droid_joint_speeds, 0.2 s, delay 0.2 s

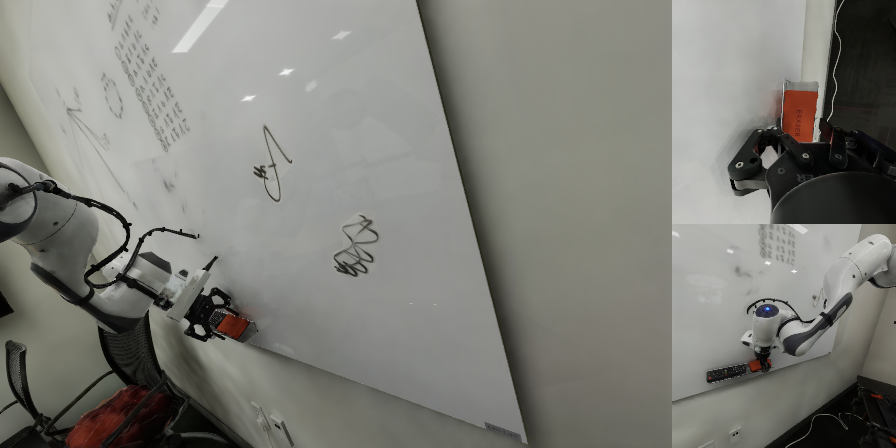R joints 3 40 10 -97 -55 139 -6, 722 71 229, 32 -40 -86, -75 45 -49, 69. Camera -32 -513 609, 95 23 -23, 15 -93 -33

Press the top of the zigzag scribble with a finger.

[-0.01, 0.00, 0.01, 0.00, 0.01, -0.01, -0.02, 0.20]
